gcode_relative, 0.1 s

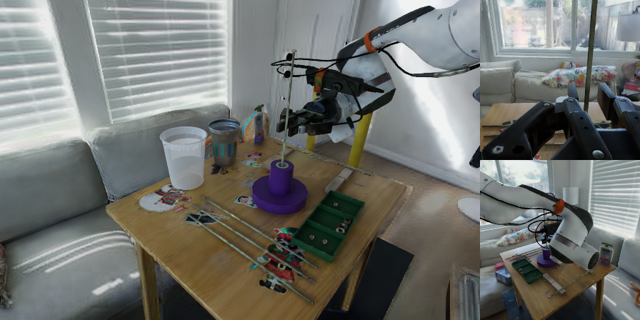R 562 -25 188, 27 96 -1, 96 -27 0, 28. Camera 380 534 424, 41 -77 -48, -88 -48 2

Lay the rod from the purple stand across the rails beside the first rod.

G91 G1 X0.0 Y0.0 Z0.0 A0.0 B0.0 C0.0 S0.0
